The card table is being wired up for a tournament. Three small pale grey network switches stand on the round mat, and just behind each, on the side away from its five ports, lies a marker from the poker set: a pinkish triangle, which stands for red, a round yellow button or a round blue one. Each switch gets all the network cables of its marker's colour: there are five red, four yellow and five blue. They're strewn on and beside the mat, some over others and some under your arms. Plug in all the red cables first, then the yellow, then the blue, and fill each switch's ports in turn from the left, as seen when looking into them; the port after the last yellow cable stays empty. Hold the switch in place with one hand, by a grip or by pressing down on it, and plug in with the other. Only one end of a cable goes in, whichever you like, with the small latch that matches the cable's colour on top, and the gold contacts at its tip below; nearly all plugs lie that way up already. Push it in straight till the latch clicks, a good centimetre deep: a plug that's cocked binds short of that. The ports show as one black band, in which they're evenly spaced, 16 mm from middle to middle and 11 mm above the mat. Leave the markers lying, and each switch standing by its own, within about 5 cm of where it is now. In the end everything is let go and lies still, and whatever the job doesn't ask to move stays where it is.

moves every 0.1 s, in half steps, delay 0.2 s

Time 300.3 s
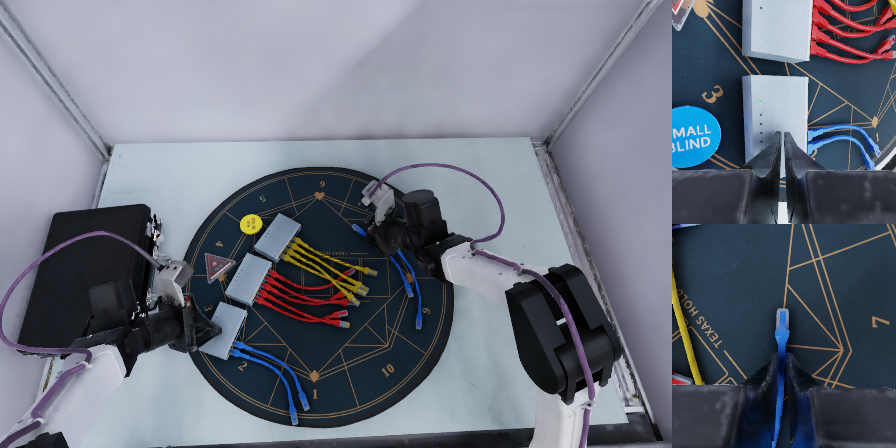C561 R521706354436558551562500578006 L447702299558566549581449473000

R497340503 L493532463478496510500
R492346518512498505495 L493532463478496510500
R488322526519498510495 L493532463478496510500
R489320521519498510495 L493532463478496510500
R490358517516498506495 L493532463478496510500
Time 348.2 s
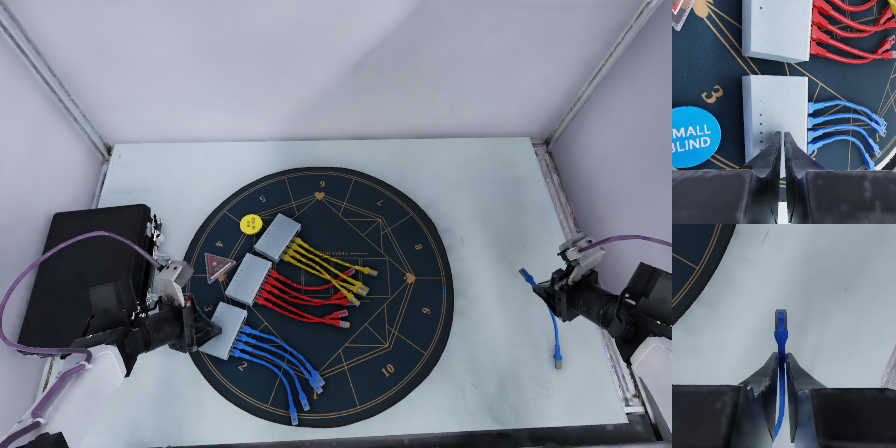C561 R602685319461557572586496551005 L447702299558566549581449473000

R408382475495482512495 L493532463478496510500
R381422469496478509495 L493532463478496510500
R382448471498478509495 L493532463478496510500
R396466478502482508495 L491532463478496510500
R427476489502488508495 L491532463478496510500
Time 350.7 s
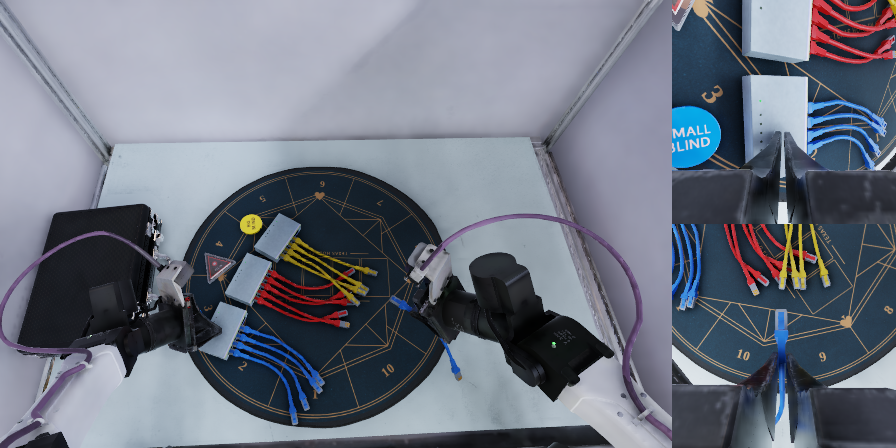C561 R533670300436565541556502583005 L447702299558566549581449473000

R402446513514488517495 L491532463478496510500
R400446514515488519495 L493532463478496510500
R385446509512484518495 L493532463478496510500
R399448508511486518495 L491532463478496510500
R400448510511486518495 L491532463478496510500
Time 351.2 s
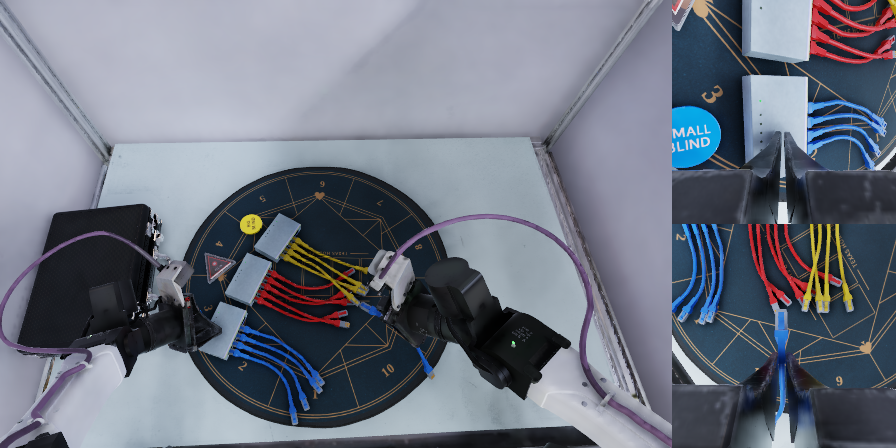C561 R518671298433565536547501588006 L447702299558566549581449473000

R397448506511486520494 L493532463478496510500
R379448502511482520495 L493532463478496510500
R396450503511484520494 L493532463478496510500
R396458504509486519495 L491532463478496510500
R396466504509486519495 L491532463478496510500
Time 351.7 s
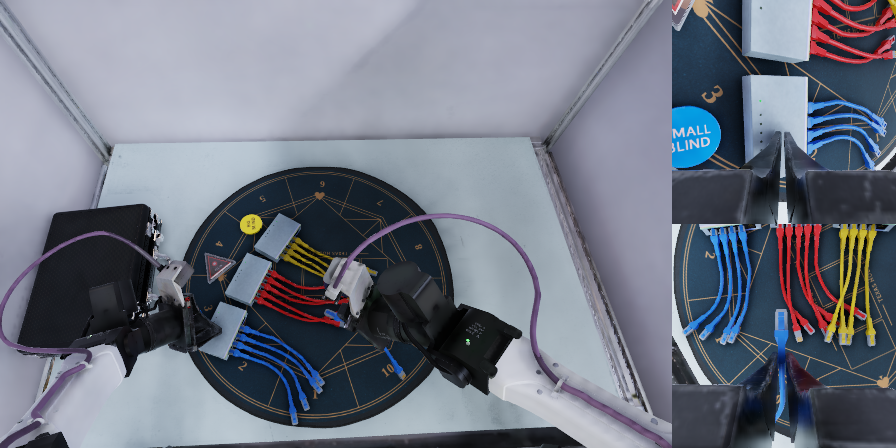C561 R503672295430565529539501592006 L447702299558566549581449473000

R380472504509482520494 L493532463478496510500
R398470504509484520495 L493532463478496510500
R414488508507488521495 L493532463478496510500
R423500514507494521494 L493532463478496510500
R418516518510494522494 L493532463478496510500
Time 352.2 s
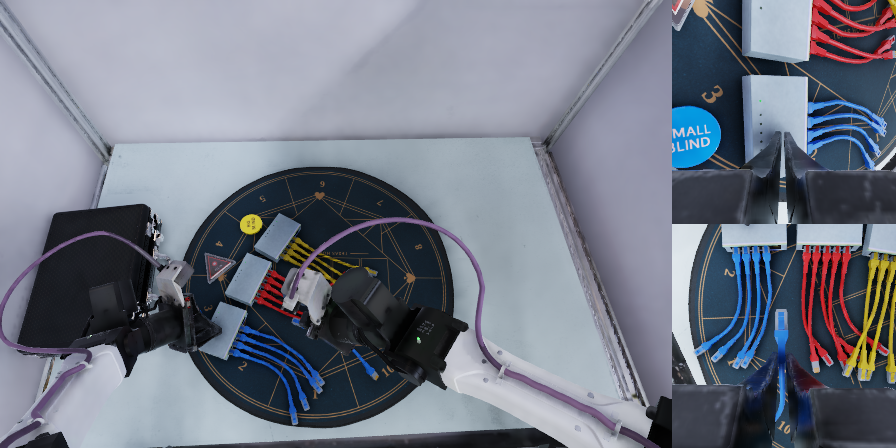C561 R492677294429566524533501594006 L447702299558566549581449473000

R427512513507494521495 L491532463478496510500
R433524512507496519494 L492532465478496510500
R440534515507496519494 L491532463478496510500
R440544515506496517494 L491532463478496510500
R445540509504496516495 L493532463478496510500
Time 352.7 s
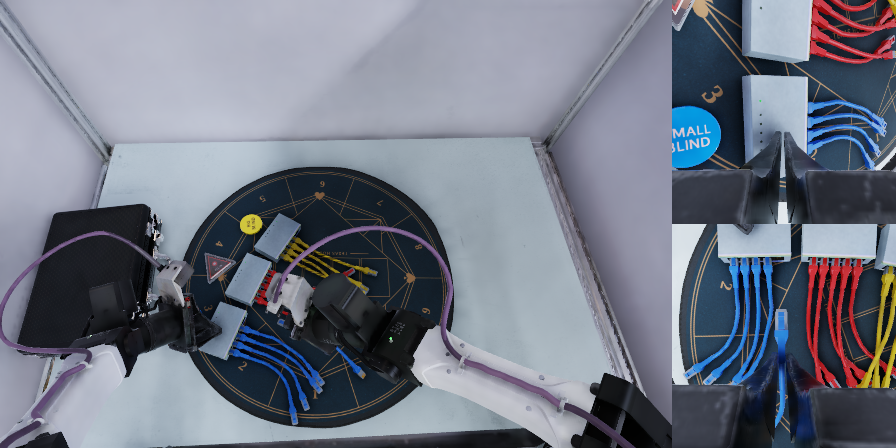C561 R485685296427563525533500595006 L447702299558566549581449473000

R445530509504496516495 L493532463478496510500
R443512510507496519495 L494532465478496510500
R441506512507496519495 L491532463478496510500
R447504509506496517494 L491532463478496510500
R450500508504496517494 L493532463478496510500
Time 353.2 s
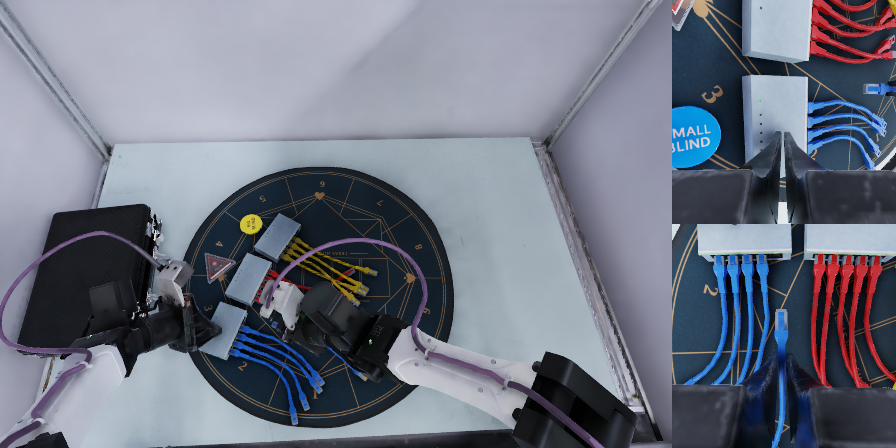C561 R481697298427564526533500594006 L447702299558566549581449473000

R450492508504494517495 L493532463478496510500
R450486508504494517494 L491532463478496510500
R452486507504494517495 L492532465478496510500
R450484508504494517495 L493532463478496510500
R449480508505494519495 L493532463478496510500
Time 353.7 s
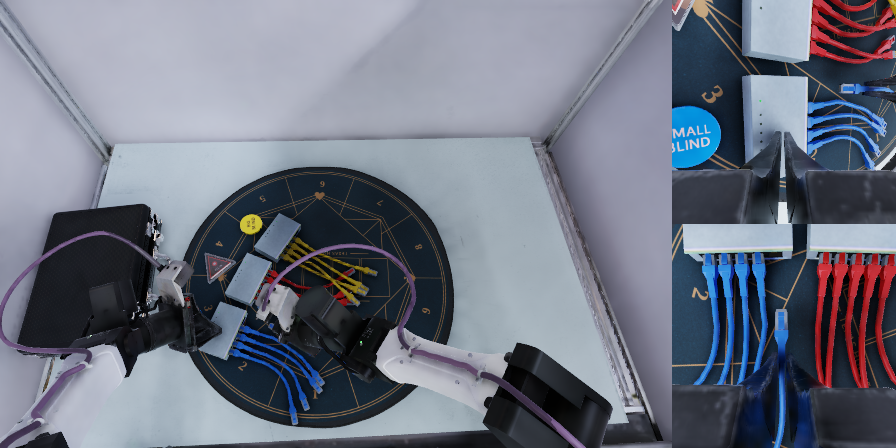C561 R479703298428564525533500594006 L447702299558566549581449473000

R449474508505494519495 L491532463478496510500
R450468506507494519494 L491532463478496510500
R452462505507494519495 L493532463478496510500
R452460505507494519495 L494532465478496510500
R454460507504494517495 L493532463478496510500
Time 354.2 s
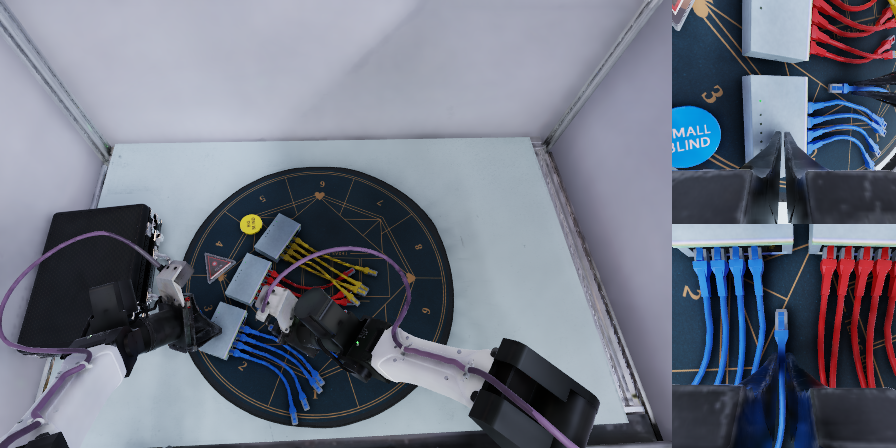C561 R478705298428564525533500594006 L447702299558566549581449473000

R457462508504496517494 L491532463478496510500
R461464507504496517495 L491532463478496510500
R469474501503496514494 L493532463478496510500
R483488496500496508494 L493532463478496510500
R493496496 L493532463478496510500
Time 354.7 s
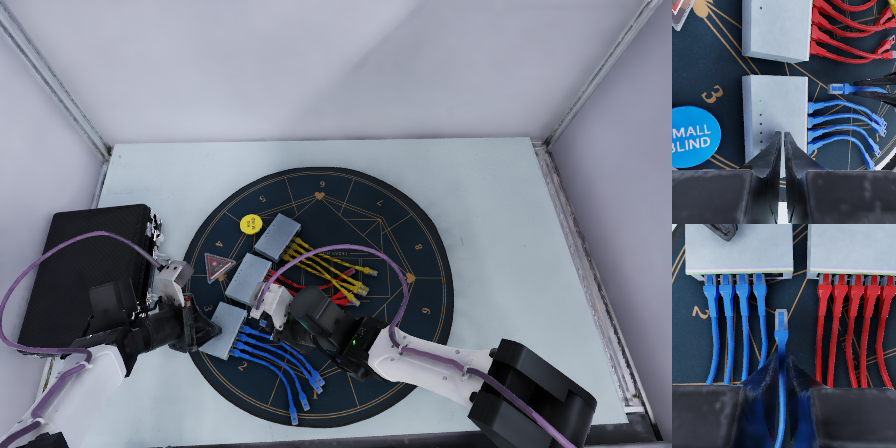C561 R474701300424559527532499595006 L447702299558566549581449473000

L491532463478496510500
L491532463478496510500
L493532463478496510500
R502502501 L493532463478496510500
R502502501 L493532463478496510500
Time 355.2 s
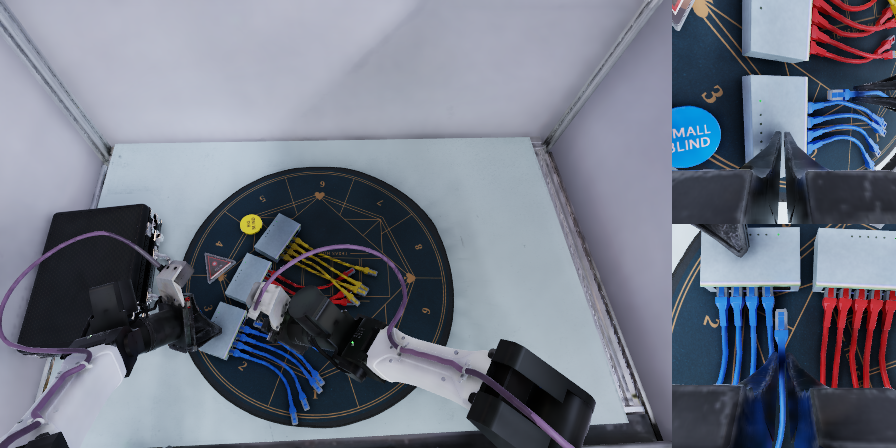C561 R472700299422557525531500595006 L447702299558566549581449473000

R502502501 L493532463478496510500
R502502501 L491532463478496510500
R502502501 L493532463478496510500
R502502501 L492532465478496510500
R504502501 L493532463478496510500
R504504501 L493532463478496510500
R504504501 L491532463478496510500
R504504501 L493532463478496510500
R504504499 L493532463478496510500
R504504499 L493532463478496510500
R504504499 L491532463478496510500
R495510503 L493532463478496510500
R487514507 L493532463478496510500
R483514508 L491532463478496510500
R483512508 L491532463478496510500
R483506508 L493532463478496510500
R481504509 L494532465478496510500
R481504509 L491532463478496510500
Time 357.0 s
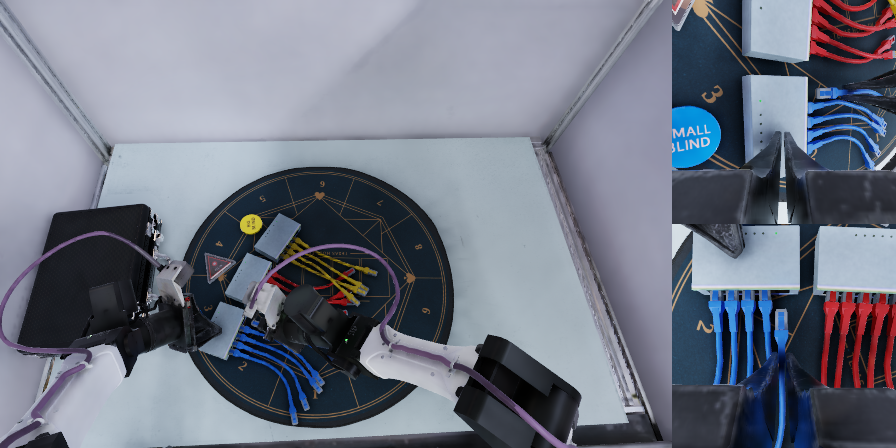C561 R470703300423558525531501595006 L447702299558566549581449473000

R489502505 L491532463478496510500
R492500502 L493532463478496510500
R494496501 L493532463478496510500
R494494501 L493532463478496510500
R494494501 L491532463478496510500
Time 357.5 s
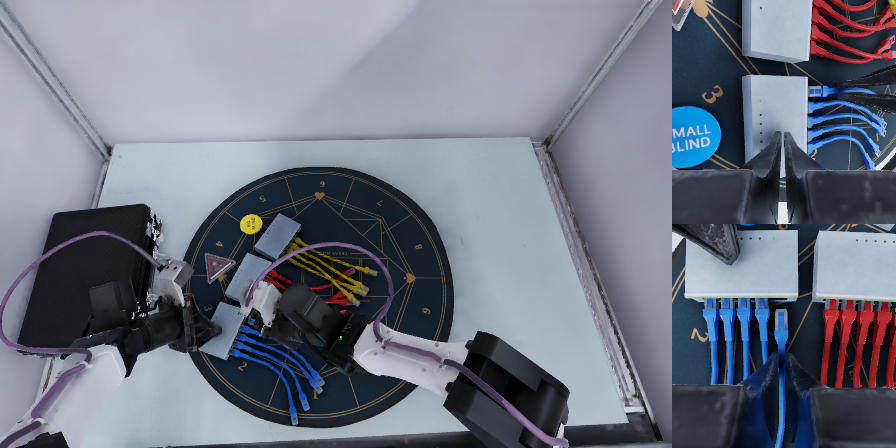C561 R468704301422558525531501595006 L447702299558566549581449473000

R496496501 L491532463478496510500
R492498502 L493532463478496510500
R488500503 L493532463478496510500
R488500503 L491532463478496510500
R492502500 L491532463478496510500
L493532463478496510500
L494532465478496510500
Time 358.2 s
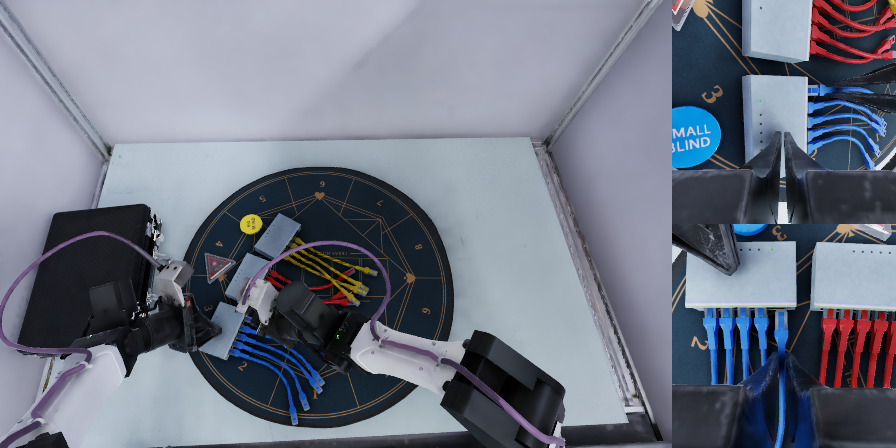C561 R467704302422557525531501595006 L447702299558566549581449473000

L493532463478496510500
L491532463478496510500
L491532463478496510500
L493532463478496510500
L493532463478496510500
L491532463478496510500
L491532463478496510500
R500498500 L491532463478496510500
R500498498 L493532463478496510500
L492532465478496510500
L491532463478496510500
L493532463478496510500
L493532463478496510500
L491532463478496510500
L491532463478496510500
L491532463478496510500
L494532465478496510500
R500500500 L494532465478496510500
R499500502 L491532463478496510500
R497500503 L491532463478496510500
R495500503 L493532463478496510500
R483492506502498501495 L491532463478496510500
R473486509503498505495 L493532463478496510500
R465480510506498509495 L491532463478496510500
R458472512510498514495 L491532463478496510500
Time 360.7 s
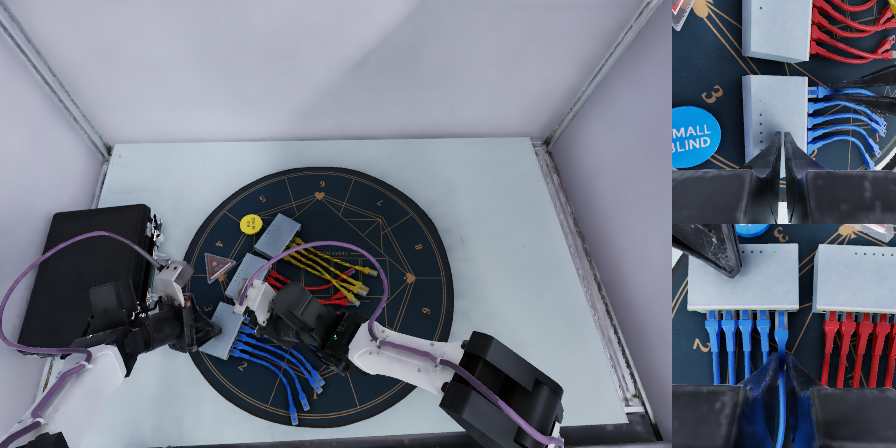C561 R466704302423558525531501595006 L447702299558566549581449473000

R464470513510498514495 L493532463478496510500
R470468513508498515494 L493532463478496510500
R478476510507498511494 L493532463478496510500
R483480508504498509494 L491532463478496510500
R487486507504500507494 L491532463478496510500
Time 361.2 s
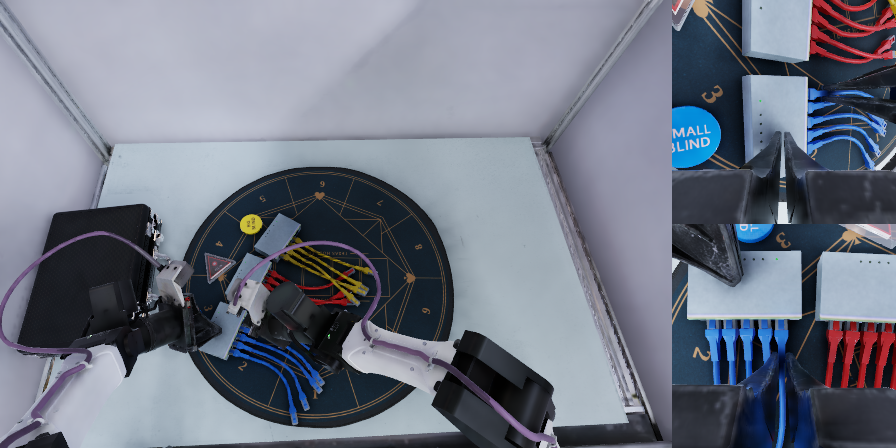C561 R464704302423558525531500595006 L447702299558566549581449473000

R491490506503500505494 L491532463478496510500
R495496503501500504495 L493532463478496510500
R497500503500500502495 L493532463478496510500
R499502502 L491532463478496510500
L491532463478496510500
L493532463478496510500
L493532463478496510500
L493532463478496510500
L493532463478496510500
L491532463478496510500
L491532463478496510500
L491532463478496510500
R489486505503500505494 L493540452472496511500
R480472509507498511495 L494548442465496510500
R472460511508498515495 L494548442465496510500
R462446513511496520495 L495546444468496512500
R462448513511496520495 L493546444468496512500
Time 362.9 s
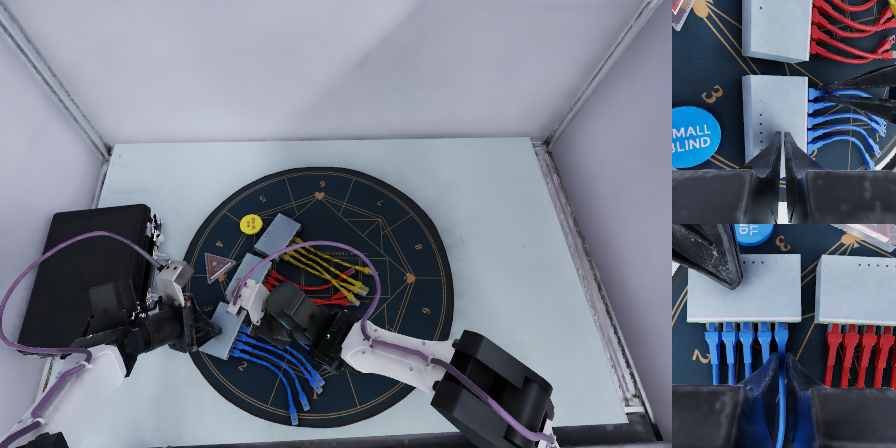C561 R463704302422558525531500595006 L447702299558566549581449473000

R464448513511496520495 L493546444468496512500
R472460511508498517495 L493546444468496512500
R477468508507498513495 L493546444468496512500
R483476506504498509495 L493546444468496512500
R487480505504498507494 L491546445468496512500
R491486504503498505494 L493546444468496512500
R493490504503500503495 L493546444468496512500
R497494503500500502494 L493546444468496512500
R500500502500500500494 L493546444468496512500
R502502501500500498494 L493546444468496512500
L493546444468496512500
L491546445468496512500
L491546445468496512500
L493546444468496512500
L493546444468496512500
L493546444468496512500
L491546445468496512500
L493546444468496512500
R502502500500500498514 L495516452471496509520
R501502498500500498506 L494488458475498508520
R501500498500500498505 L495474460477496508518
R508496498 L488454474482496511500
R512490497 L491428490491496506500
R512488497 L494416508
R513448493 L491392521511498502500
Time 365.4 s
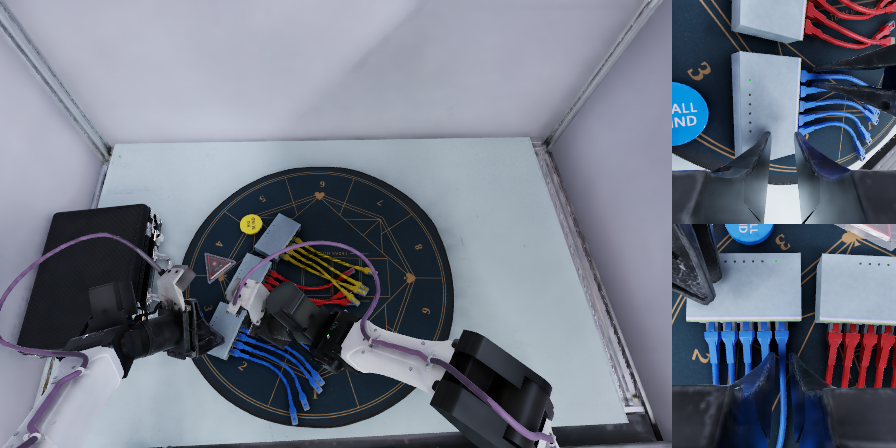C561 R463705302423558525531500595012 L447700294557570543582447477019

R515406492 L491380521514500499500
R526378498 L487394515515494503500
R529348508504502507500 L482408511518486506500
R529354511507504511500 L485432499516484506500
R553392524504510507500 L479446497514480507500
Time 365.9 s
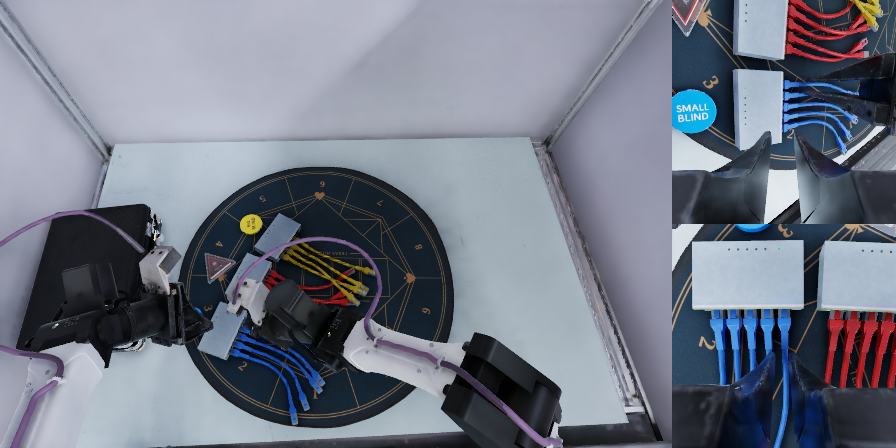C561 R466698301425561524531501595012 L445684298554569548584452474019

R571434528503514503500 L473456498513476509500
R579462530500516500500 L470466497511474510500
R568480519500512498500 L477474497508478508500
R561486512500512498500 L479480497508480506500
R551486508500510500500 L479484499505482505500
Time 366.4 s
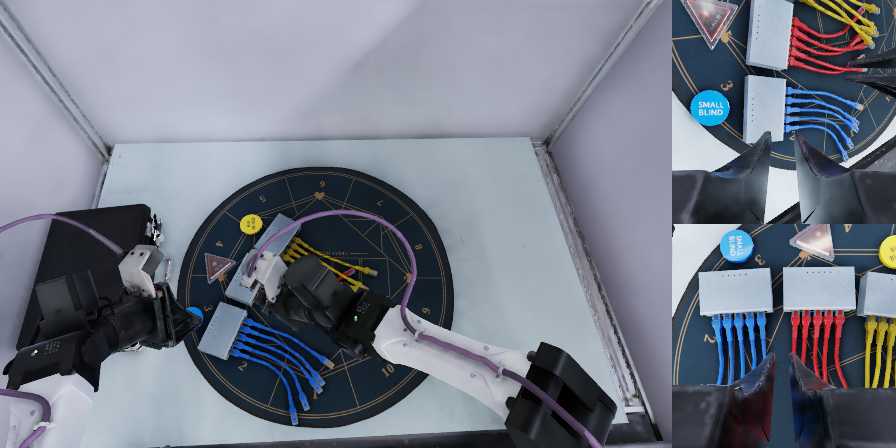C561 R474684307424558531537500593012 L441678297547566559588458477019

R553486508500510500500 L480484501507482504500
R550480513500510502500 L480480503508484506500
R546476510502510501500 L483480504508486506500
R538478505502508501500 L484480504507486504500
R535482502502506501500 L484482504507486504500
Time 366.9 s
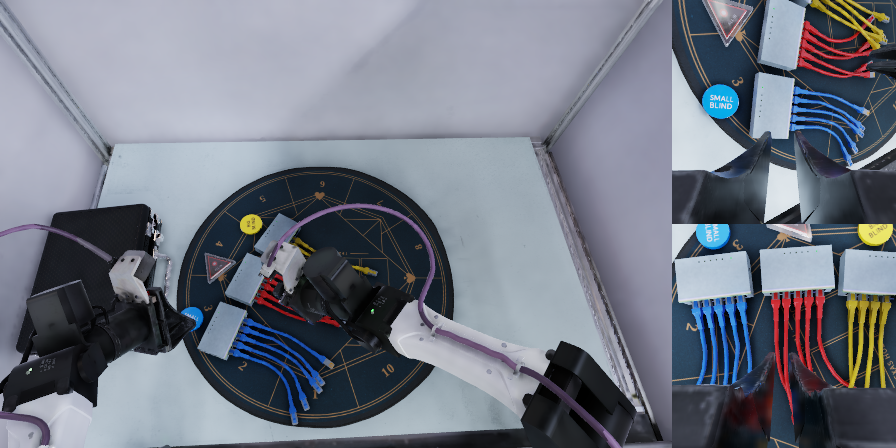C561 R480685311427559534542500591012 L439677296541566563590461482019

R535484502500506502500 L484482504507486504500
R540486503500508502500 L484482504507488504500
R535484502500506502500 L487482505507488502500
R528482497 L489484505507490502500
R519480495 L491484504506490501500
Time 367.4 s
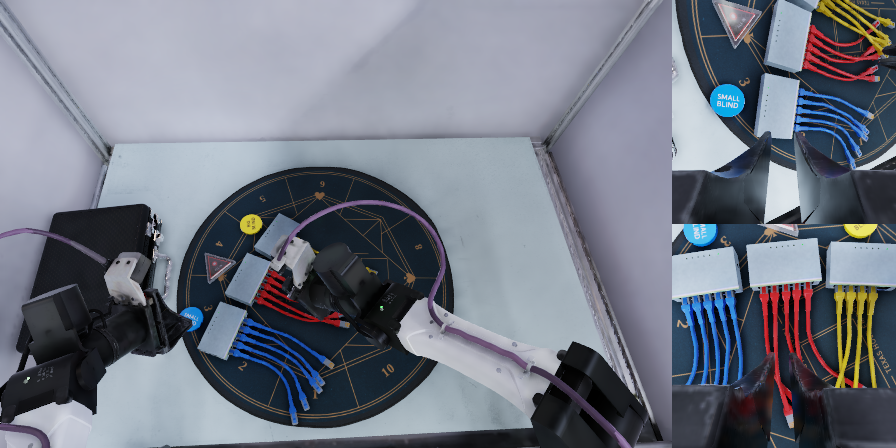C561 R485684313428559536545500589012 L437676296537566566592464484019

R517482494 L491484506504492501500
R517482492 L491484506504492501500
R515484494 L493486506504494501500
R510488498 L495486505504494501500
R504498499 L495488505
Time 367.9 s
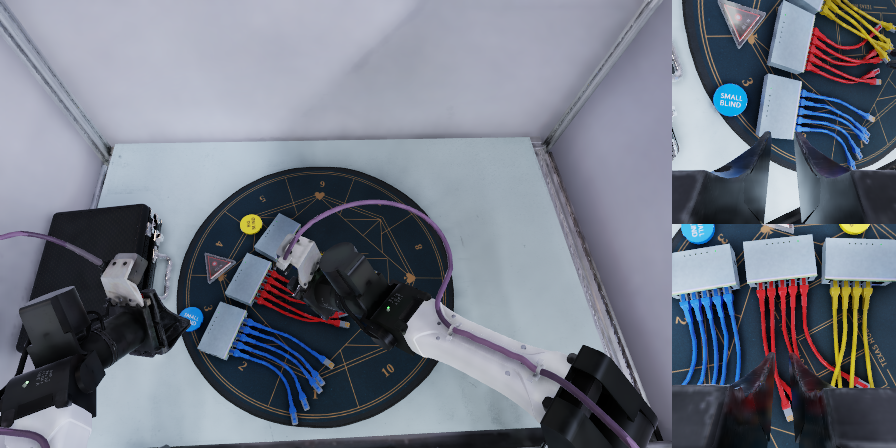C561 R486682312428558537546500589012 L437676296535565567592464486019

R502508500 L497492505
R501510498 L499496504
R500510500 L499496502
R500508500 L500496502
R500506500 L500496502
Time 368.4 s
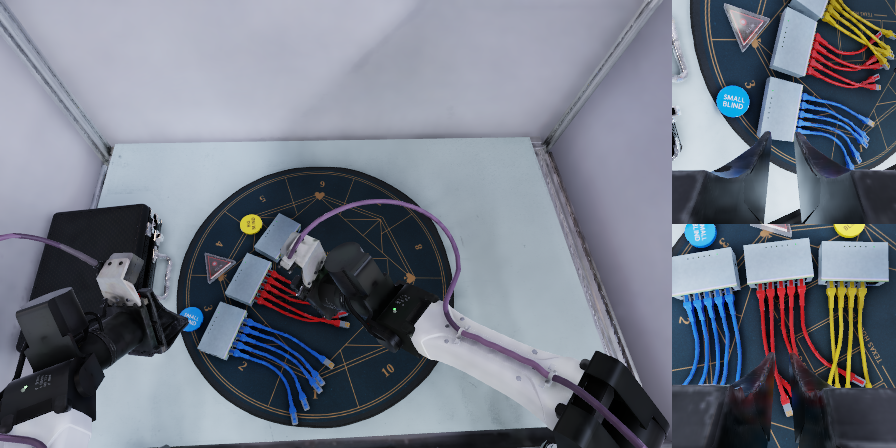C561 R487681312428558538546500589012 L436675296534565569593464488019

R500506500 L500496502
R500506500 L500496502
R498506500 L500496502
R500506500 L500496502
R500506500
R500506500
R500506500
R500504500
R500504500
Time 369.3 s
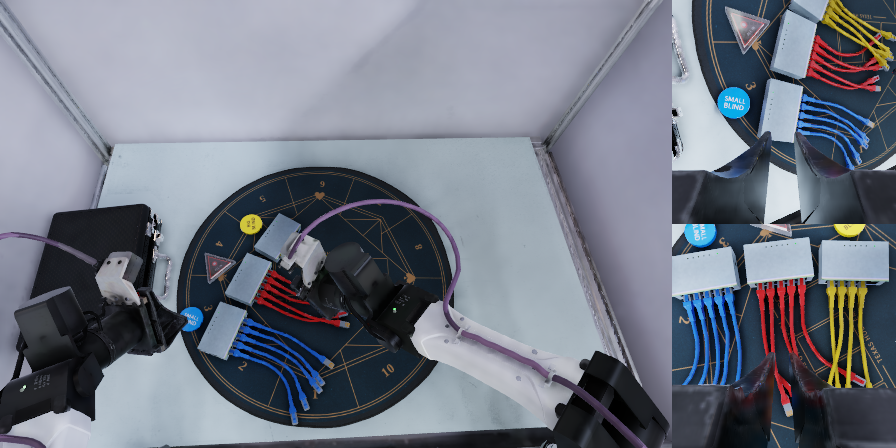C561 R487681312428558538546500589012 L436674297534564569593465488019

R500504500
R500504500
R500504500
R500504500
R500504500
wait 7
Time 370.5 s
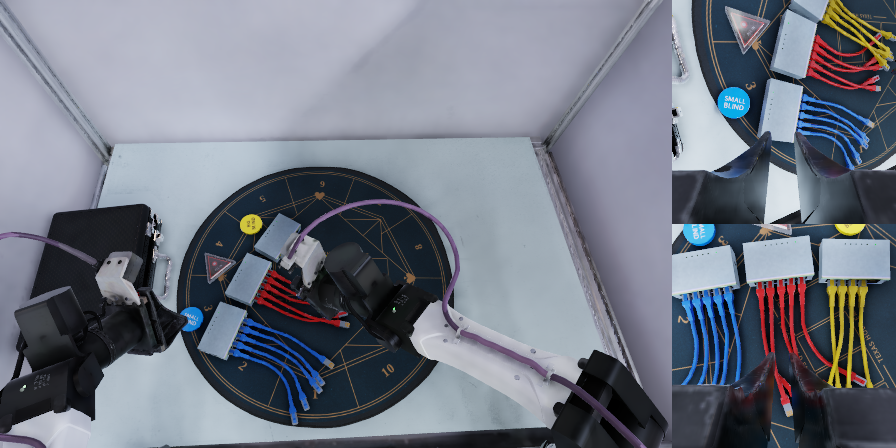C561 R487681312428558538546500589012 L436674297534564569593465488019

hold
hold
hold
hold
hold
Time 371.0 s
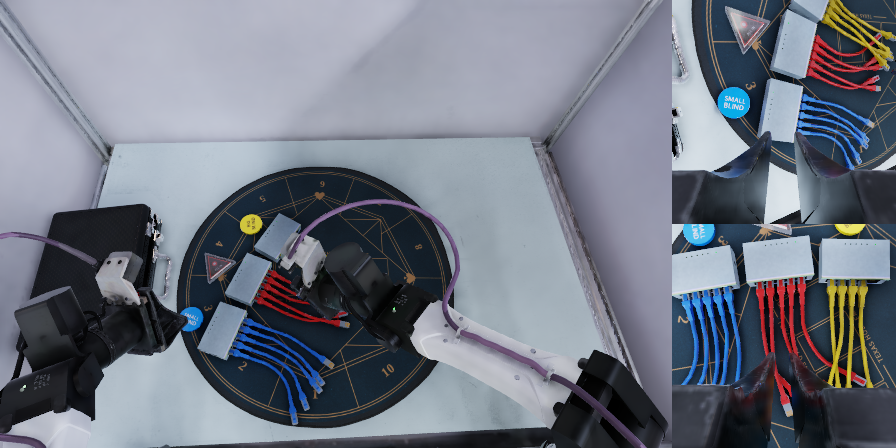C561 R487681312428558538546500589012 L436674297534564569593465488019

done
